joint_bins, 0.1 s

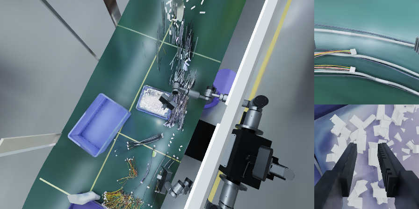R joints 161 -91 -101 -30 32 90 -63, 581 -137 78, 13 39 -91, 95 -32 0, 20. L joints -110 -85 107 -132 -7 134 -23, 392 401 124, 28 2 -96, 2 -100 -1, 92. Camera 573 20 1331, 6 -13 -99, -92 -39 0

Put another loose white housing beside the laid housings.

127 128 128 128 128 127 128 55 128 128 128 128 128 128 128 255
